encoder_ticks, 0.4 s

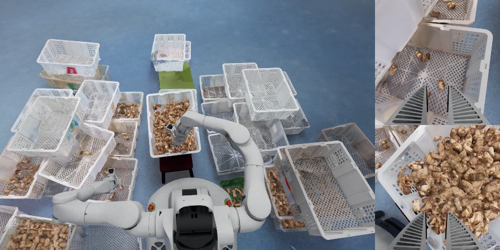R joints 45 -12 -102 -75 119 -65 -25, 536 74 465, 20 16 -97, 80 -60 7, 41. L joints -52 87 160 -103 -100 7 28, 368 536 236, 35 22 -91, 16 -97 -17, 41. Camera -90 25 1659, 54 -2 -84, -5 -100 0
2565,1917,887,1190,3398,1307,1760,41,1460,3036,3867,871,912,2127,2365,41

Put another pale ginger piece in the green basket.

2578,2004,860,1298,3340,1310,1859,43,1460,3036,3867,871,912,2127,2365,43
